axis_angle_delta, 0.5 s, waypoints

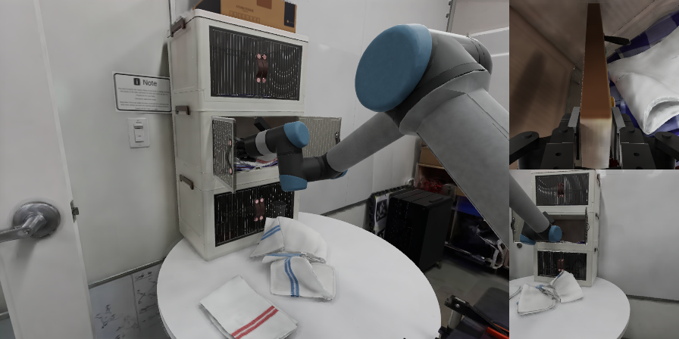R 897 80 390, 92 26 -29, 0 -74 -67, 19. Camera 130 501 538, 80 -55 -23, -57 -82 1

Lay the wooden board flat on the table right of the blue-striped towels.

position: -0.5 -4.7 6.2; rotation: -0.35 -0.92 0.16 0.5; gripper: 0.0
